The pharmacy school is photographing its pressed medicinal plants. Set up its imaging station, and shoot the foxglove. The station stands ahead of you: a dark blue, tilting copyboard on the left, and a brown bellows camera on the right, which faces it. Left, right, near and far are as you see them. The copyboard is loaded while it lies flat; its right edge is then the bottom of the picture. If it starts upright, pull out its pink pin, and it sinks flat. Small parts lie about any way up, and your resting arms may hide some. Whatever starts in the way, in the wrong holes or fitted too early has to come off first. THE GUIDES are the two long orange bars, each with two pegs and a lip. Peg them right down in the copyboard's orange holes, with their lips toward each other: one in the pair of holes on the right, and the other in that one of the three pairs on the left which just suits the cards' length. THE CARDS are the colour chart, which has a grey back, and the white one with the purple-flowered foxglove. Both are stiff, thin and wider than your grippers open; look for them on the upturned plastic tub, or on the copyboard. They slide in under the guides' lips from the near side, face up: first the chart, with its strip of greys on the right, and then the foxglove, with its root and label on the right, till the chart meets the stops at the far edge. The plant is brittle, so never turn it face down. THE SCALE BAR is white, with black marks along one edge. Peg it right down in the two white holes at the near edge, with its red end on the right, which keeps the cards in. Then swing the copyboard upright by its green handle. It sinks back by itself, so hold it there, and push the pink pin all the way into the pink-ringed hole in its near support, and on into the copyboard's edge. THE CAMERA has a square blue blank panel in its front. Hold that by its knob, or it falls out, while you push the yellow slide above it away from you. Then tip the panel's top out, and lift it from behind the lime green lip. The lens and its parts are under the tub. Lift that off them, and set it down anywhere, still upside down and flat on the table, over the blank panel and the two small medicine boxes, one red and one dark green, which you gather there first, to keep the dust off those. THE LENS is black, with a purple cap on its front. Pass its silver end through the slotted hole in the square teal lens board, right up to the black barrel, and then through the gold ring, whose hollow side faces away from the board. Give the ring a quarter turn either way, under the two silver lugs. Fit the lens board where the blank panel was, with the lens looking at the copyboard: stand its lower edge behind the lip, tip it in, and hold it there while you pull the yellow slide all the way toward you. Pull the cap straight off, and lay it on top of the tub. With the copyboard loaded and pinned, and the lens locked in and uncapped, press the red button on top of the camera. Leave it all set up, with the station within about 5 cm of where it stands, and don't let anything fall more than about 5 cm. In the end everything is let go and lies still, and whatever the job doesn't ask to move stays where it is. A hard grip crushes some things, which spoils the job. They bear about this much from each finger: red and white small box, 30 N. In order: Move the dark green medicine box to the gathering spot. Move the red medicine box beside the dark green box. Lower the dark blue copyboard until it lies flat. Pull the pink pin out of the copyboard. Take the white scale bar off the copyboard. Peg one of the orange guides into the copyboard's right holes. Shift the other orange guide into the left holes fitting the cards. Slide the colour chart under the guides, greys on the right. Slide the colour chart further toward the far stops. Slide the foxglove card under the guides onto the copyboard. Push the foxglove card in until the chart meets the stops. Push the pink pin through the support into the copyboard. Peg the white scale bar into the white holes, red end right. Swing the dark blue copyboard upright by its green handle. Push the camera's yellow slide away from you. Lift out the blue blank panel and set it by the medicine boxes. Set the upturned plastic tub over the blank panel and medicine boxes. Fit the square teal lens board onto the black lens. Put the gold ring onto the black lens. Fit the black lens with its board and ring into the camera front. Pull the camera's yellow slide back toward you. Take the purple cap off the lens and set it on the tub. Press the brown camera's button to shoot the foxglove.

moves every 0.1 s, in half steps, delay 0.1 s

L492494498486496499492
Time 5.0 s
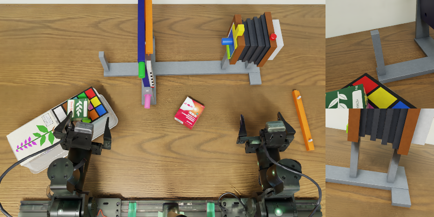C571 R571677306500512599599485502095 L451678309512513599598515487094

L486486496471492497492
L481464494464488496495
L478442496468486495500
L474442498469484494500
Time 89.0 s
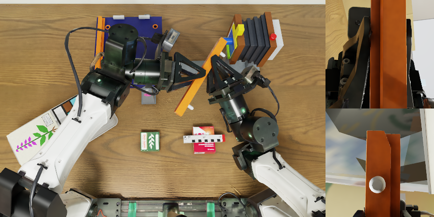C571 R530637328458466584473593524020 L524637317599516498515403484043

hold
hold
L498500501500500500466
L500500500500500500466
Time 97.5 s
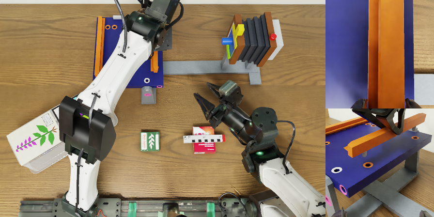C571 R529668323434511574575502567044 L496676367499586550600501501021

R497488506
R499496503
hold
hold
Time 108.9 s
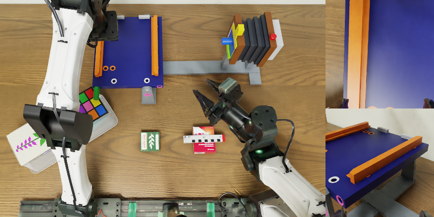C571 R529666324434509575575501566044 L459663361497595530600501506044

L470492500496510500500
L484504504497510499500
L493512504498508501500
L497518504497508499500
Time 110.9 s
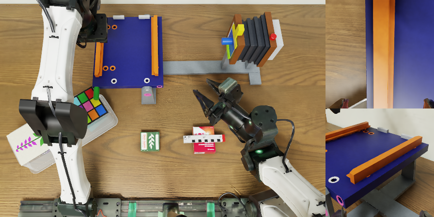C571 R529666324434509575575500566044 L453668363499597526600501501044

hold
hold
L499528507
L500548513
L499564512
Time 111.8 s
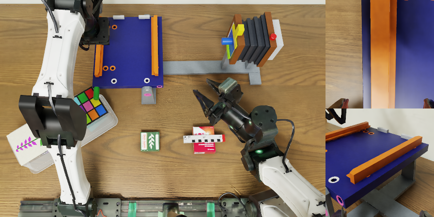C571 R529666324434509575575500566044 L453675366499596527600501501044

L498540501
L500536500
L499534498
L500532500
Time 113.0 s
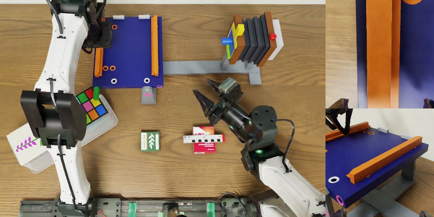C571 R529666324434509575575500566044 L453682367499596527600501501044

L499514498
L499510498
L500508500
L500508500
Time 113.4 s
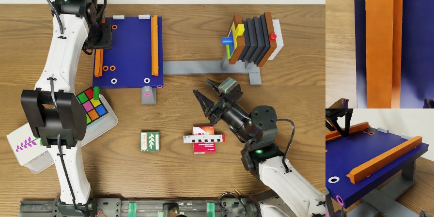C571 R529666324434509575575500566044 L453683367499597526600501501044

L500506500
L500504500
hold
L500504500
L500504500
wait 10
L500504500500500500465
L500502500500500500465
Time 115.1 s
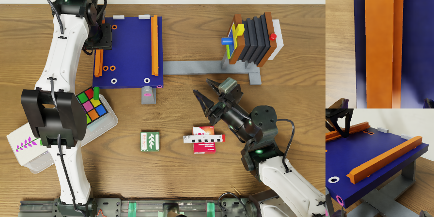C571 R529666324434509575575500566044 L453684367499597526600501501035

L500502500500500500484
L500502500500500500491
L500502500500500500491
L500502500500500500491
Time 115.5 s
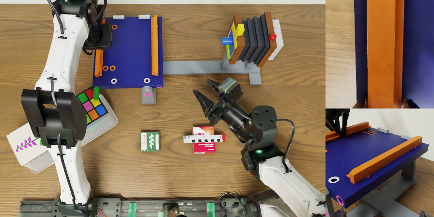C571 R529666324434509575575500566044 L453684367499597526600501501019

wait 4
L500496500
L501492502502500499490
L501484502504500500490
L501478502506500499490
L500472500506500499490
L500466500509500500490
L500460500511500499490
L499454498511500499490
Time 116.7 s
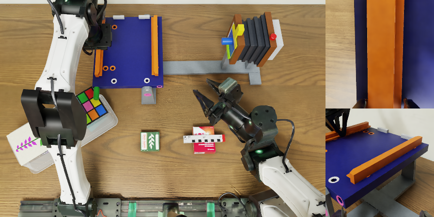C571 R529666324434509575575500566044 L453684367499597526600501501019

L499454498511500499490
L499454498511500499490
L499454498511500499490
L499454498511500499490
L499454498511500499490
L499456498511500499490
L500466500509500500490
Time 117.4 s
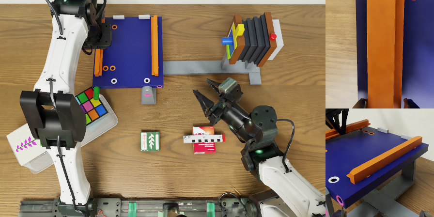C571 R529666324434509575575500566044 L453681367499596528600501501019

L500482500
hold
L501504502
L501504502
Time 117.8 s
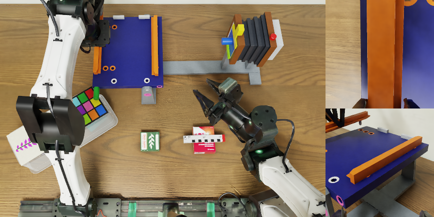C571 R529666324434509575575500566044 L453677367499595531600500501019

L501504502
L501504502
L501504502
L501504502
L501504502
L501504502
L501504502
L500504500
L501504502
L501504502
L500504500
hold
L500504500
L500504500
L500504500
L511492499496500500490
L522480499494502501490
L525482505494500501490
L532490508
L530502505496500500490
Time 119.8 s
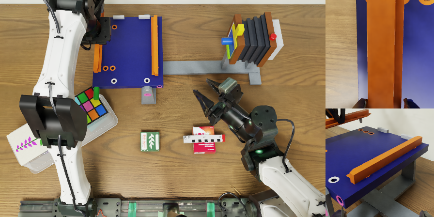C571 R529666324434509575575500566044 L455675367500596529600500500019

L522504499494498501490
L514510501
L510514502
L507514501
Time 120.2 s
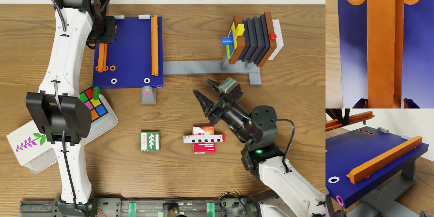C571 R529666324434509575575500566044 L458675367500596527600500500019

L506514499
L504512495
L504510495
L504510495
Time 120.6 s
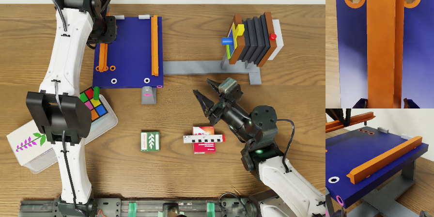C571 R529666324434509575575500566044 L458676367500596527600500500019

L504508495
L504504498
hold
hold
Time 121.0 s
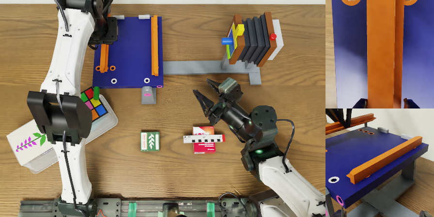C571 R529666324434509575575500566044 L459677367500596527600500500019

hold
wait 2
L502506499
L500510500497500499490
L500514500
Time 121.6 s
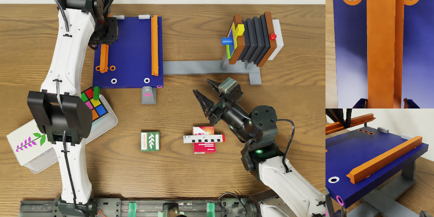C571 R529666324434509575575500566044 L459677367499596526600501501019

L501516502496500500490
L501518502
L501518502
L501512502497500499490
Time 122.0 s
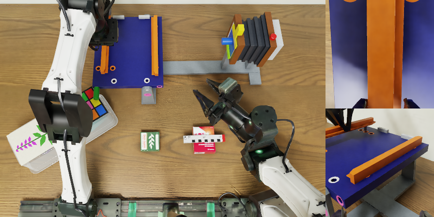C571 R529666324434509575575500566044 L459679367499597524600501501019

L501512502496500500490
L501512502
L501514502
L501506502
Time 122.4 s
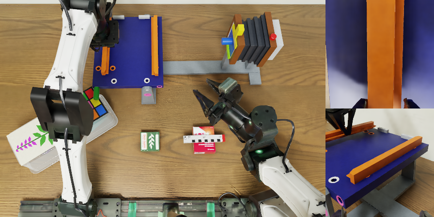C571 R529666324434509575575500566044 L459682367499597523600501501019

hold
hold
hold
L500508500506500499490
L500514500515502499490
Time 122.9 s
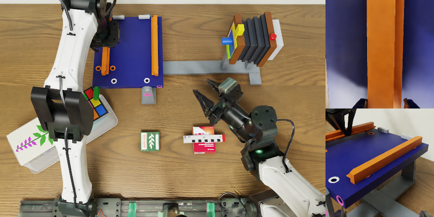C571 R529666324434509575575500566044 L459683367498597522600501501019

L499504498517502498490
L498508496509502500490
L500514496
L500518496
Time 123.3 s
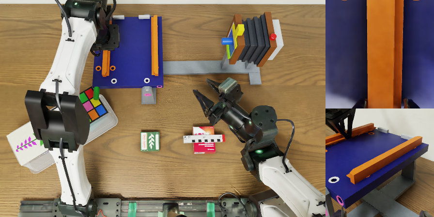C571 R529666324434509575575500566044 L459684367499595530600501501019

L500516496
L500516496
L500516496
L500516496
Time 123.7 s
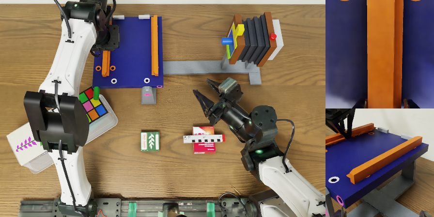C571 R529666324434509575575500566044 L459684367499595531600501501019

L500516496
L500516496
L500516496
L500516496
L499510498497502499514
L500504500500502500514
L500504500500502500510
hold
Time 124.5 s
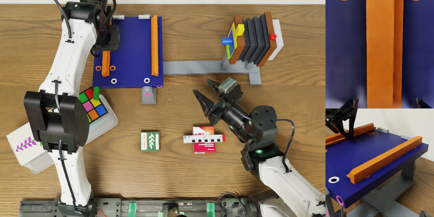C571 R529666324434509575575500566044 L459684367499595531600501501032

hold
hold
hold
hold
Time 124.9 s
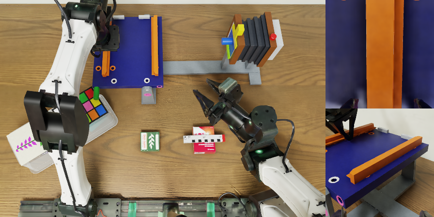C571 R529666324434509575575500566044 L459685367499595531600501501032

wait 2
L500506500497500499500
L500516500
R475512486488496507500 L500490504
R451526472475494513500 L500462509502500499500
R455526474474496514500 L502456512
R460530476470500516500 L498434505
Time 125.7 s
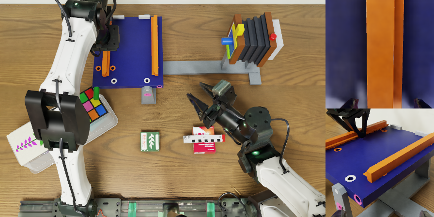C571 R523668321430511571572506569044 L459683367499596529600501501032

R459534474465502519500 L493426488500502500500
R459538474464500517500 L492426484
R455546472459500517500 L479438477501516497500
R449554468454500520500 L467458463497530495500
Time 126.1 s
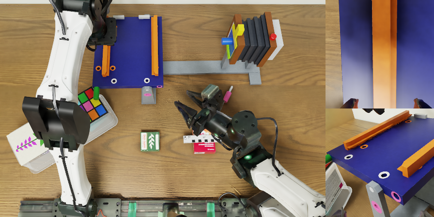C571 R515670316427514566568521571044 L458673364499596529600502499032

R459548474461502516500 L469466462497530495500
R460548476458502518500 L462462454501536493500
R452546474456500519500 L465458446502544492500
R465540480465502514500 L475458457504536491500
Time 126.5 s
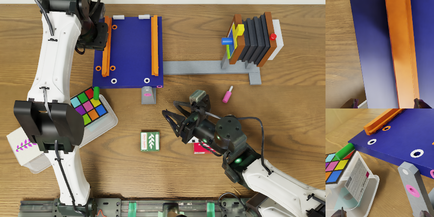C571 R506676311423520560563539567044 L453672359503597523599500484032

R461532482464502517500 L473466453502540492500
R454526482461500521500 L473476444500544491500
R440532477451496524500 L462484432497552490500
R438524481451496526500 L457484432499554489500
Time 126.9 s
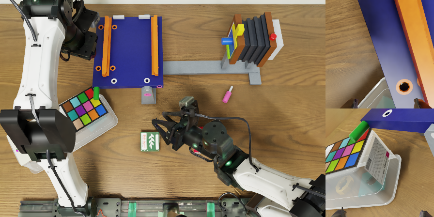C571 R498682306419525554557556560044 L447672352510598518594497466032

R436514486450496529500 L459488431499558489500
R438514486450494529500 L464492433501560488500
R438514486450492529500 L464498433501560488500
R439516483447490528500 L464502433503560489500
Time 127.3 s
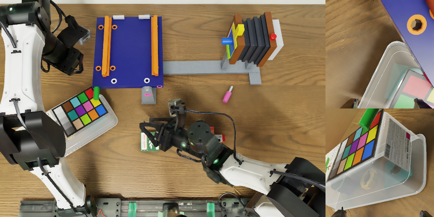C571 R489686304415526546548575546044 L439675341517598508582490444032

R441514484447490528500 L462506432503562489500
R441512484447488528500 L462508432501562488500
R458508486461490521500 L476498454504546491500
R458510486460490519500 L498514476507530492500
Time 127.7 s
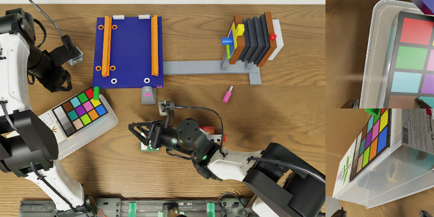C571 R481688302410524537535589528044 L431680331522597497563484424032

R456510485460490519500 L516530487508520494500
R460508489466490516500 L518522491508510494500
R459512488462490518500 L514498492508504494500
R453510489461490521500 L512480498509502495500
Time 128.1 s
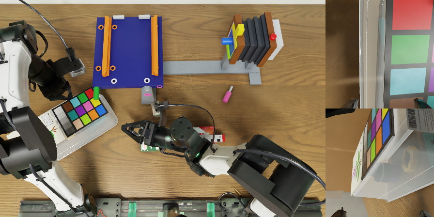C571 R475689301407521530525596514044 L431688327524597494555481418032

R458514489465490514500 L512472501511502494500
R463516490472492508500 L511474503509500495500
R468508495485494506500 L511476503509500495500
R467508497490496503500 L511476503509500495500
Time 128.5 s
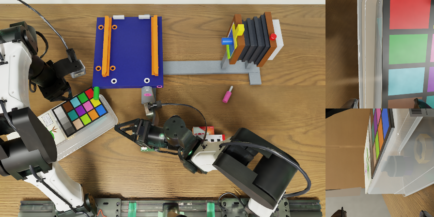C571 R469691300405517524518598500044 L431687327524597494554482418032

R472508499494498501500 L510480502507500496500
R475508500 L507486501
R476512502 L504494500
R477516503
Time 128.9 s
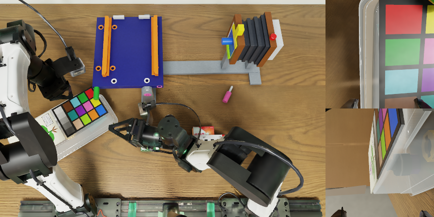C571 R465690300404516522516599499044 L432685327525597498554484417032

R480516504495500498500
R487516505
R490516503
R492514502
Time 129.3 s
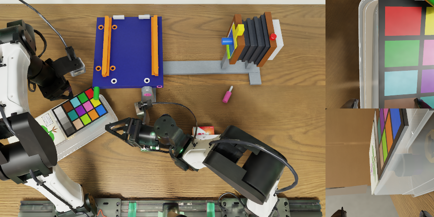C571 R463690300403515521515599499044 L432685327525597498554484417032

R494514501
R494514501
R494514501
R496512502
R499506503
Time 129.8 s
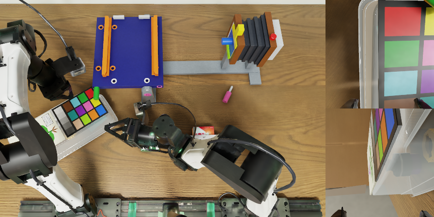C571 R463691300404516521516599497044 L432685327525597498554484417032

R499502503
hold
hold
hold
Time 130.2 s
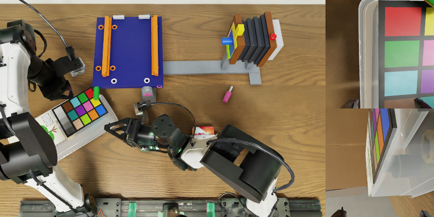C571 R462692301404517521516599497044 L432684328525597498554484417032

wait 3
R484502504 L500522500
R472504506 L500538500
R473504505 L500542496
R474504507 L502538487495500498500
R475502509 L502532490
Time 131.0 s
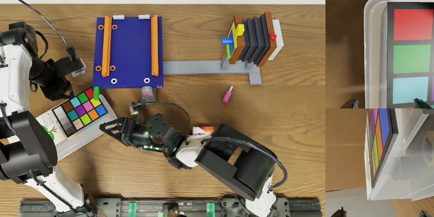C571 R458693301404517521517599497044 L432687329525597500554486417032

R475502509 L503532489
R480500506 L502528490
R483502507 L502530487495500498500
R485502506 L502530490495500498500
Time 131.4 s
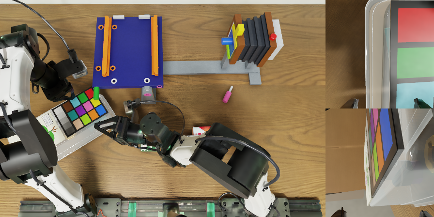C571 R454693302404517521517599497044 L432690329525597500554486417032

R488502504 L502528487495498498500
R488502502 L503524489495498498500
R488502502 L502520487495498498500
R490502503 L502518490495498498500
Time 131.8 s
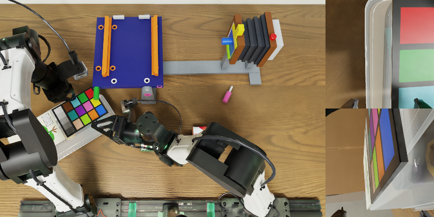C571 R452694303404517521517599497044 L432691329525597500553486417032

R496500502 L502518490495498498500
L502516490495498498500
L502514492
L502510495
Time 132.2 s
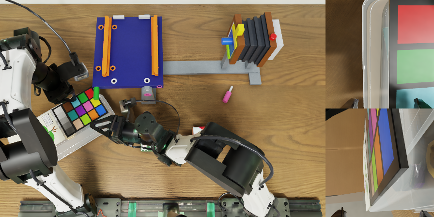C571 R451694303404517521517599497044 L432692328525597499553485417032

L501506497
hold
hold
hold
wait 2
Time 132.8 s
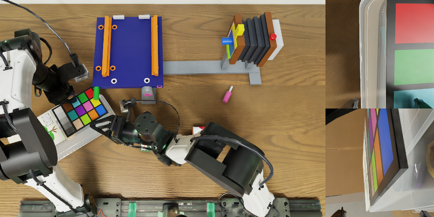C571 R451694303404517521517599497044 L433693327525597498554485417032

hold
L501502497499500498491
L503500496499500498491
L503500494499500498490
L504498491500500500494
